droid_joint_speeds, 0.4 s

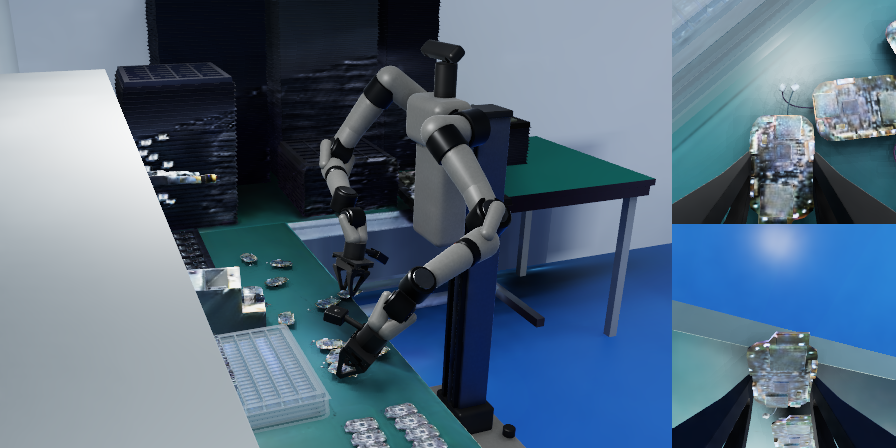R joints -35 16 -76 -102 -74 -27 -75, 309 111 24, 20 7 -98, -27 96 2, 36. L joints 3 52 14 -81 3 13 -67, 460 464 21, 41 -39 -82, -70 -72 -1, 36. Camera 950 1680 829, -34 -88 -34, -93 36 0

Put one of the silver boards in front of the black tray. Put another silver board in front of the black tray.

[-0.14, 0.21, 0.08, -0.27, 0.20, -0.03, -0.08, 0.74, 0.27, 0.14, 0.19, -0.70, 0.17, 0.51, 0.06, 0.74]
